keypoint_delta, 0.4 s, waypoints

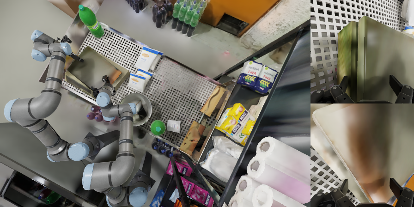R -343 1212 263, -8 84 54, -38 -52 76, 88. L -579 1218 441, 56 79 -22, 65 -59 -47, 88. Camera 1333, -1 100 8, 100 1 0

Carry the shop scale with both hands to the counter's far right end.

R500494504497499503497496501 L500498492501497500502499499
